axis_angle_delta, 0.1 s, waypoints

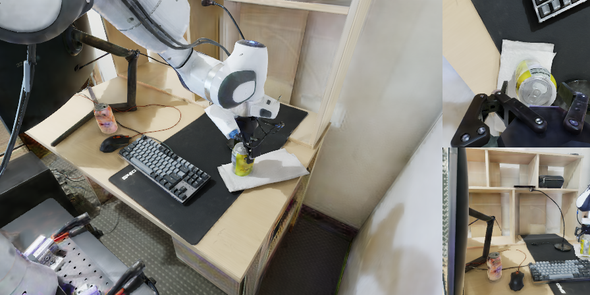R 611 -173 101, -1 0 -100, 49 87 0, 88. Camera 96 -457 623, 62 44 -65, 58 -81 0

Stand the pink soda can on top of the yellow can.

position: -0.1 0.5 5.7; rotation: -0.47 -0.49 -0.73 0.3; gripper: 8.8
